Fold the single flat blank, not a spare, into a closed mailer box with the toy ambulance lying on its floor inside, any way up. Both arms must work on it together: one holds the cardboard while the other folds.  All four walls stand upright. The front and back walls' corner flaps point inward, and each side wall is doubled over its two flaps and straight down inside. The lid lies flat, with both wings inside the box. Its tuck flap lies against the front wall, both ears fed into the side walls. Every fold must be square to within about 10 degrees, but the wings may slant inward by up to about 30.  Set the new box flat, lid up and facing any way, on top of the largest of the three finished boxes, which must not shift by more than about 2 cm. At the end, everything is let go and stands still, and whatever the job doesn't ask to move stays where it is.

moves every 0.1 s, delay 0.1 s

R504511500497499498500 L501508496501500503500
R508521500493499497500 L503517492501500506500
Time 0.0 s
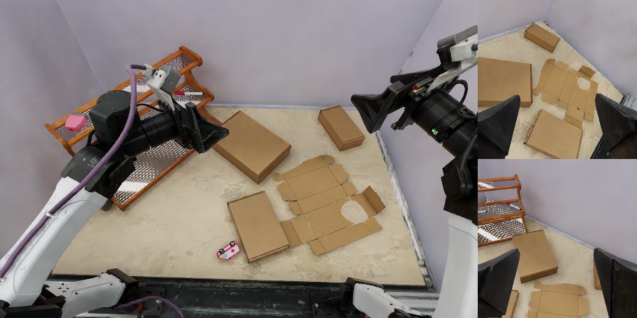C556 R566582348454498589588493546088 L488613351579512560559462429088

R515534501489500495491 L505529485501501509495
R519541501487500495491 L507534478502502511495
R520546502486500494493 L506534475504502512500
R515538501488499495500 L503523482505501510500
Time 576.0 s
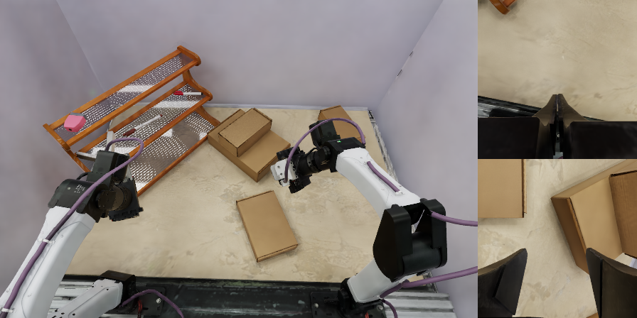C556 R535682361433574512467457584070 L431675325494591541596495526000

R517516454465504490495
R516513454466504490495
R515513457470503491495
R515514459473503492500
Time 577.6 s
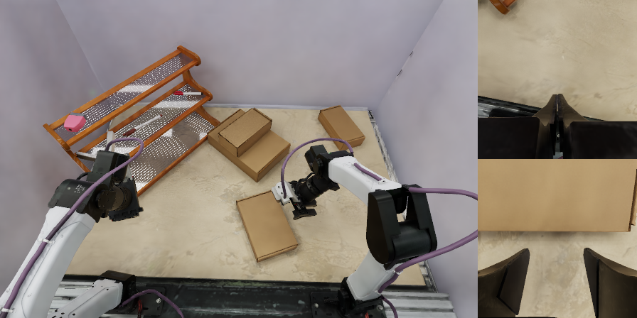C556 R541704340441579482468498595064 L431675325494591541596495526000

R501509486493501498500
R501509485493501498500
R501507485493500498500
R501507485493500498500
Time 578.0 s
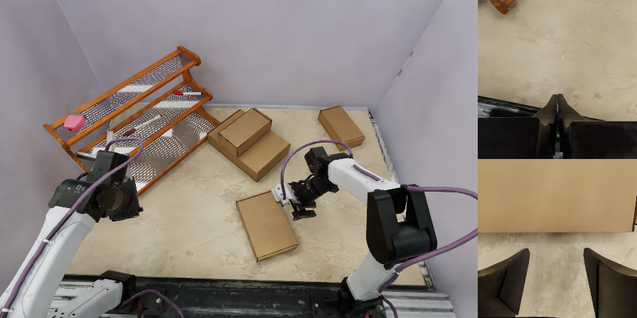C556 R541706340441579483469498595064 L431675325494591541596495526000

R501505486493500498500
R501505486493500498500
R501505486493500498500
R501505486493500498500
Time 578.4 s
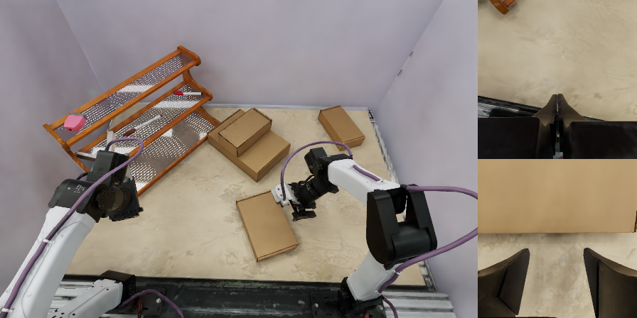C556 R541706340441579483469498595064 L431675325494591541596495526000

R501504486493500498500
R501503488493500498500
R501502491495500498500
R501500494497500499500
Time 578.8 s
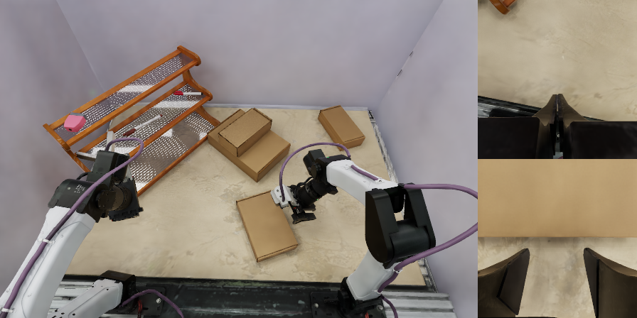C556 R541707337442578479469502595064 L431675325494591541596495526000

R501499498
hold
hold
R500499502
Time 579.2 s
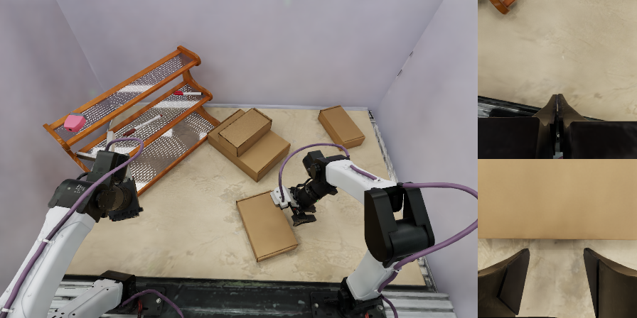C556 R541708336442578477469505595064 L431675325494591541596495526000

R500499502
R500499502
R500499502
R500499502
R500499502
R500499502
R498499502
R495499501501501500500
R490499500
R485499498
R483499498
R483499499
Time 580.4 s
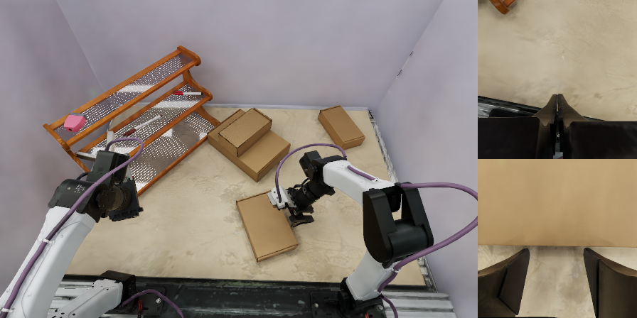C556 R540708335443578476469506595064 L431675325494591541596495526000

R488497502502502501500
R488497503502502501500
R489497503503502501500
R488497502503501502500
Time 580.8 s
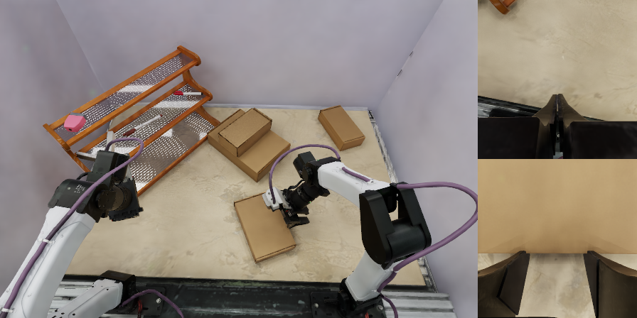C556 R536708334443579476470507595064 L431675325494591541596495526000

R488497502503501502500
R488496502503500502500
R488495502503500502500
R489495502503500502500
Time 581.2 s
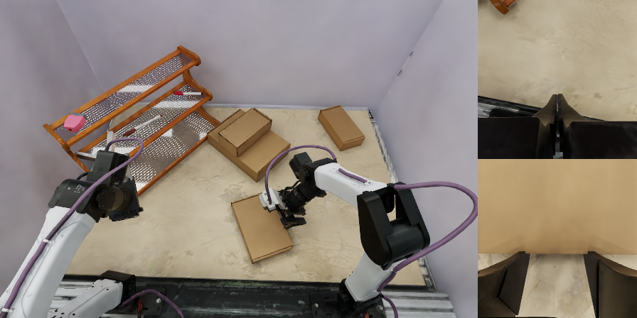C556 R533709333443579476470507595064 L431675325494591541596495526000

R491495503503500502500
R494495504503501502500
R495495504503501502500
R495495504503500502500
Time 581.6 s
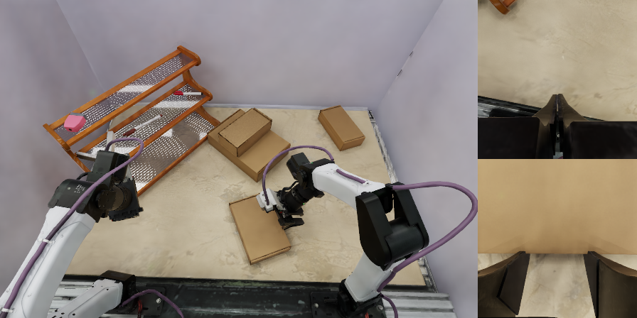C556 R532709333444579476469507595064 L431675325494591541596495526000

R495495504503500502500
R496495503503500502500
R497496502
R498498501
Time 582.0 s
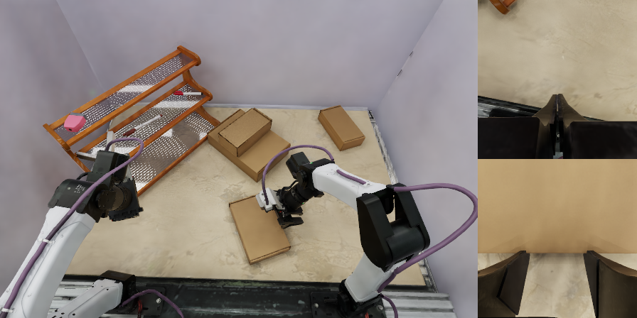C556 R531708334443579478470505595064 L431675325494591541596495526000

hold
R499502498
R500501498
hold
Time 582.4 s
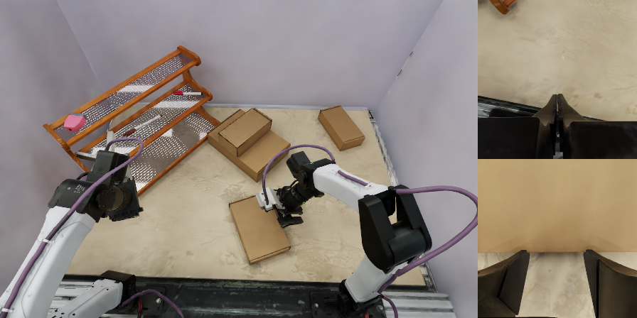C556 R531707334442579479470504595064 L431675325494591541596495526000

hold
R505499499498499500500
R511497498
R522488501497498500500
R531479503496498500500
R534462507497498500500
R531448508498497500500
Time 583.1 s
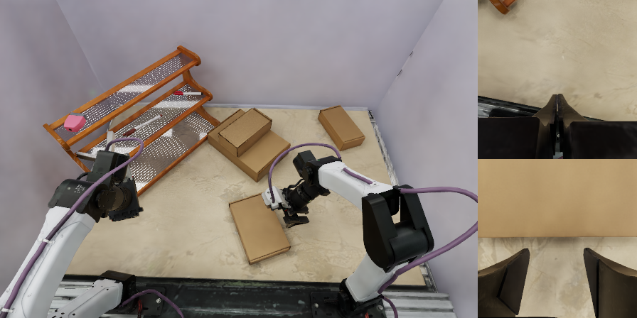C556 R536706334443579477470506595064 L431675325494591541596495526000

R528441506498497500500
R528439503498497500500
R524450502499498500500
R519462501500498500500
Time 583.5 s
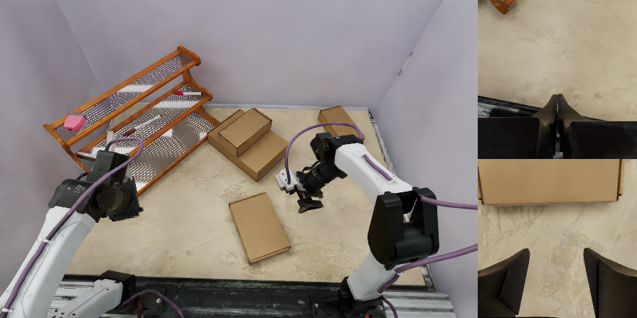C556 R543691340442578479471504596064 L431675325494591541596495526000

R512478496
R508487495498497499500
R507492496
R506493498
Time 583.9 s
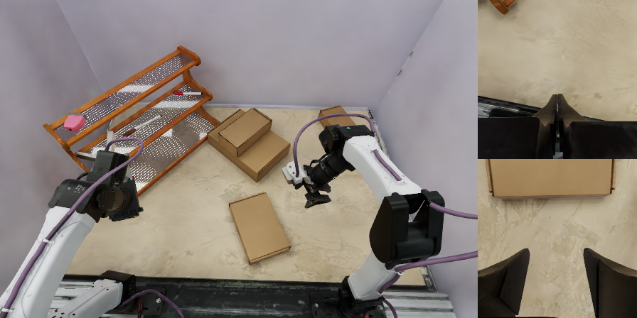C556 R547684341441578478470504595064 L431675325494591541596495526000

R506495500
R506495500
R505496501
R504499500
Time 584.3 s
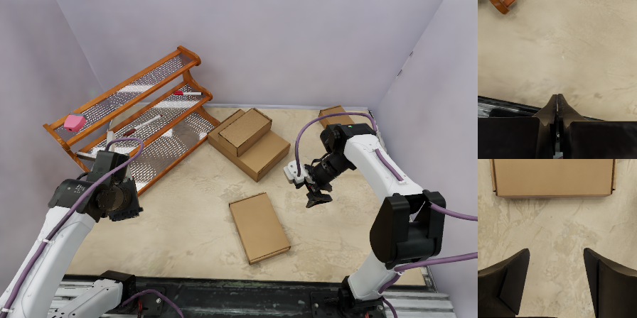C556 R547682340441578478469504595064 L431675325494591541596495526000

R503501500
R502503500
R501502500
R501502501
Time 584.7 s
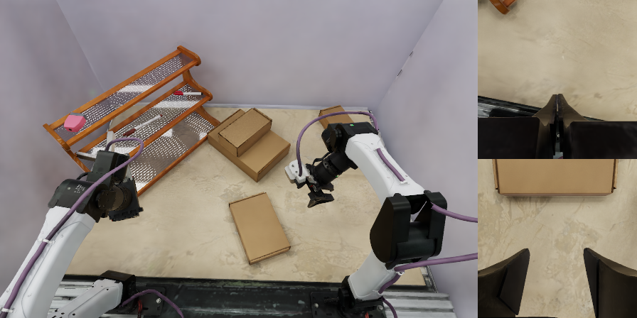C556 R548681340442578477469504595064 L431675325494591541596495526000

R500502501
R500502501
hold
hold
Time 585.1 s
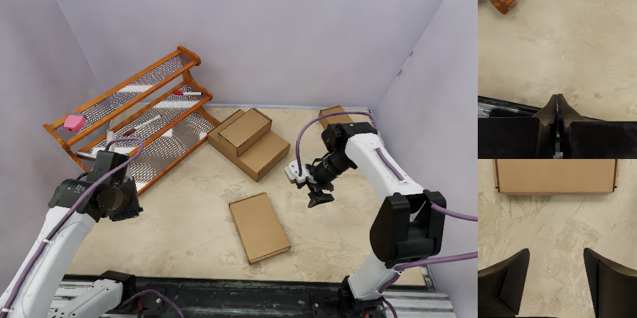C556 R548682340442578477469505595064 L431675325494591541596495526000

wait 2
L500500500500500500514
L500500500500500500508
L500500500500500500507
hold
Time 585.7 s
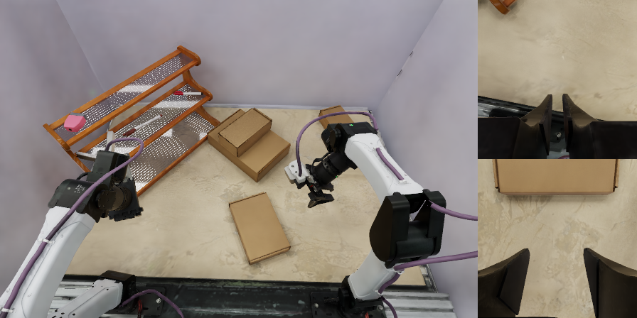C556 R548682340442578477469505595064 L431675325494591541596495526012

hold
hold
hold
L500500500500500500518
L500500500500500500518
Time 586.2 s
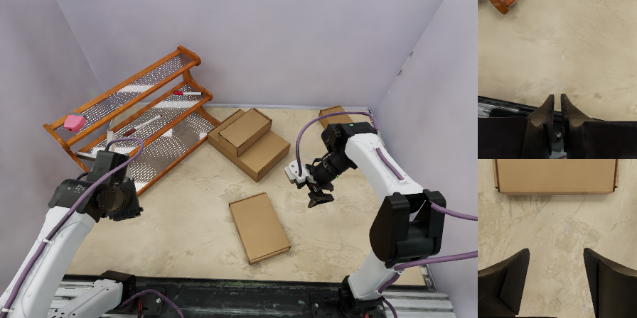C556 R548682340442578477469505595064 L431675325494591541596495526010

L500500500500500500513
hold
hold
hold
L500500500500500500518
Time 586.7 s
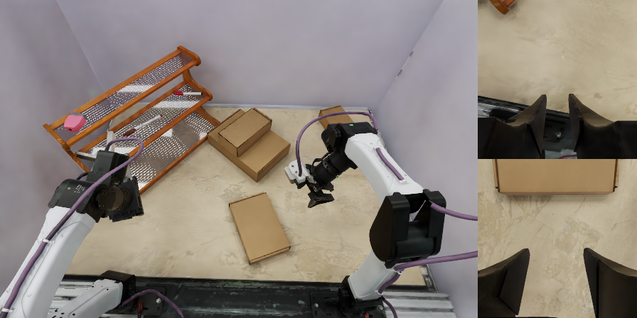C556 R548682340442578477469505595064 L431675325494591541596495526025

L500500500500500500518
L501500500500500500514
L500500500
hold
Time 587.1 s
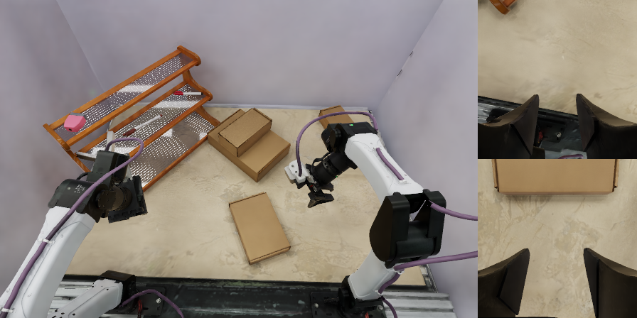C556 R548682340442578477469505595064 L431675325494591541596495526043

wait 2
L500500500500500500517
L500500500500500500517
L500500500500500500513
hold
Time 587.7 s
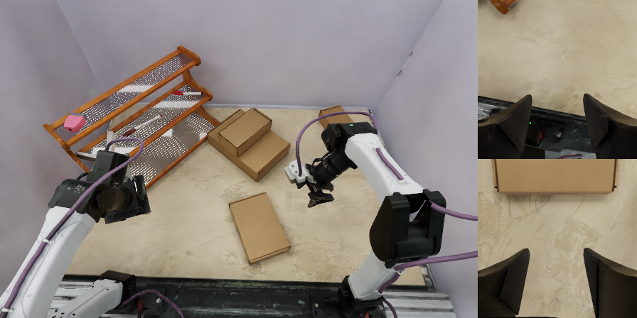C556 R548682340442578477469505595064 L431675325494591541596495526060

hold
hold
hold
hold
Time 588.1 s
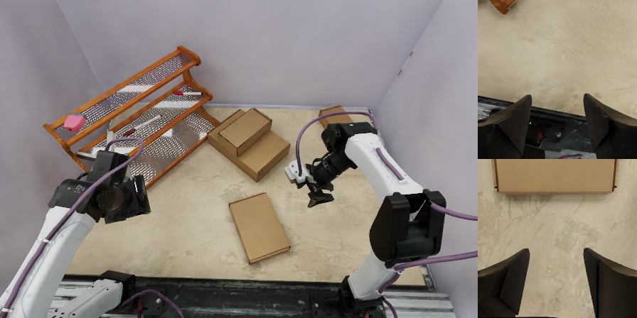C556 R548682340442578477469505595064 L431675325494591541596495526060

hold
hold
hold
hold
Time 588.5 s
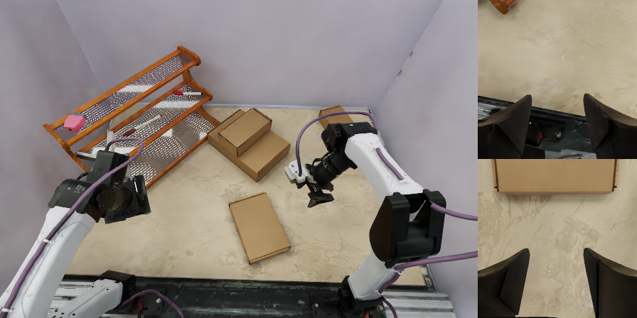C556 R548682340442578477469505595064 L431675325494591541596495526060

hold
hold
hold
hold
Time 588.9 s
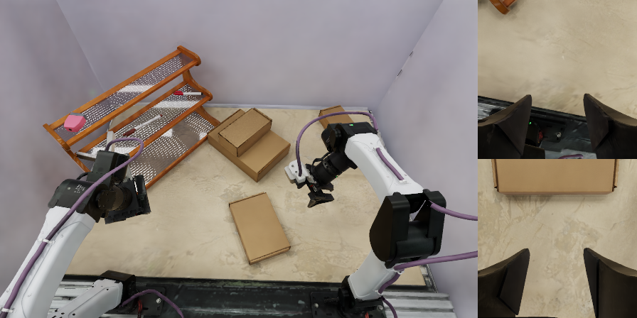C556 R548682340442578477469505595064 L431675325494591541596495526060

done
